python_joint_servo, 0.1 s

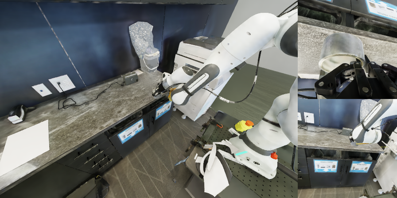R joints 16 21 -1 -134 6 191 -5, 641 152 118, 57 13 -81, -22 98 0, 14. Camera 236 571 637, 53 -47 -70, -66 -75 0
arm.servo_j([0.278, 0.365, -0.025, -2.332, 0.111, 3.342, -0.085])
arm.gripper.move(0.014)

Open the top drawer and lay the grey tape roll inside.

arm.servo_j([0.280, 0.368, -0.026, -2.322, 0.118, 3.335, -0.086])
arm.gripper.move(0.000)
